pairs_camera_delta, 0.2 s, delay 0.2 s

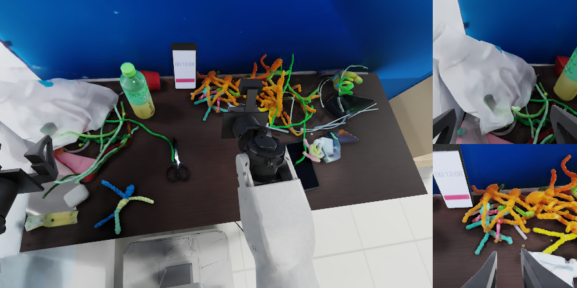R 50 -91 540, -16 -57 80, 99 -4 17, 23. L -372 0 398, -15 -76 63, 99 -9 13, 89. Camera 626, 13 -33 -94

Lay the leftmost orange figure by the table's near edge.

R: position x=-34 y=-30 z=+39 rotation rx=-7.1 ry=+1.1 rz=-0.4 grip=+1 | L: grip=+1
